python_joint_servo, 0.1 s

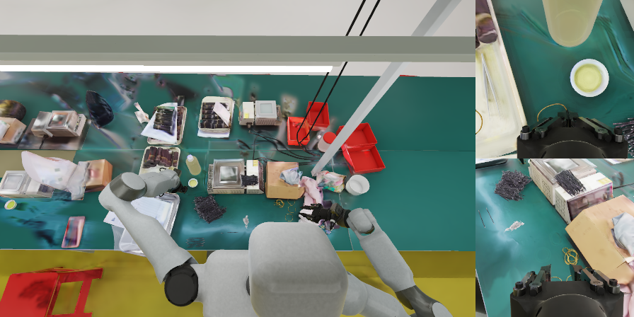R joints 56 -26 -107 123 31 -23 -50, 308 -258 170, 29 58 -76, 89 -46 -1, 32. L joints 137 48 -46 -83 -116 21 1, 464 377 10, 17 -6 -98, -34 -94 -1, 3. Camera 29 58 1330, 44 0 -90, 1 -100 0
right.servo_j([0.973, -0.452, -1.862, 2.147, 0.549, -0.410, -0.879])
right.gripper.move(0.032)
left.servo_j([2.394, 0.842, -0.801, -1.449, -2.026, 0.359, 0.023])
left.gripper.move(0.003)

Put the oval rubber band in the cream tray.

left.servo_j([2.397, 0.840, -0.800, -1.450, -2.024, 0.356, 0.027])
left.gripper.move(0.000)
